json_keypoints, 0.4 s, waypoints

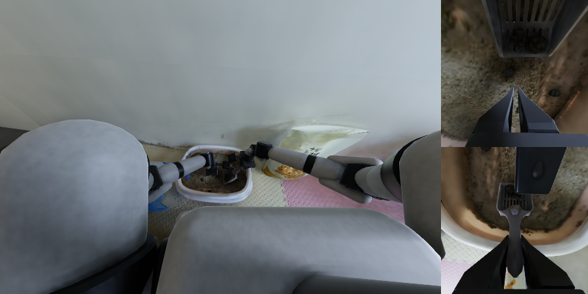R 477 -79 150, 2 16 -99, 99 10 3, 21. L 482 95 57, 0 -11 -99, -100 -7 1, 8. Base. Camera 64 59 753, 69 -1 -72, 0 -100 1
{"right": {"points": [474.9, -98.6, 268.0, 456.2, -81.5, 148.9, 497.4, -77.4, 150.2]}, "left": {"points": [481.5, 108.2, 176.4, 467.6, 94.2, 57.2, 495.7, 96.2, 57.0]}, "base": [0.0, 0.0, 0.000]}

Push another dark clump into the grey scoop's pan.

{"right": {"points": [468.4, -84.6, 259.4, 460.6, -64.3, 140.9, 480.6, -63.5, 141.5]}, "left": {"points": [490.2, 107.6, 167.9, 475.8, 98.6, 48.3, 503.9, 98.9, 48.2]}}
